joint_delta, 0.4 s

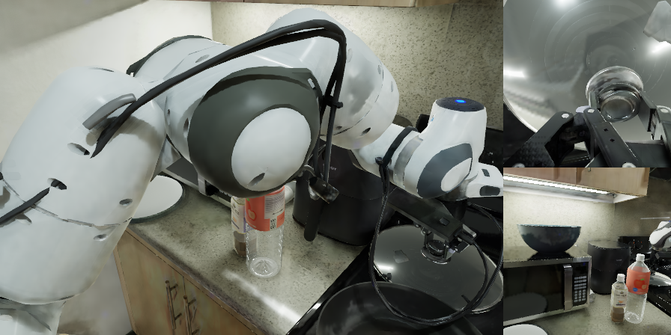R joints -30 34 8 -92 -6 139 3, 692 -296 122, 22 -9 -97, 37 93 0, 41. Camera -13 -332 618, 70 54 -46, 61 -79 0

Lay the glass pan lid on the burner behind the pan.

R500492497476497528504460
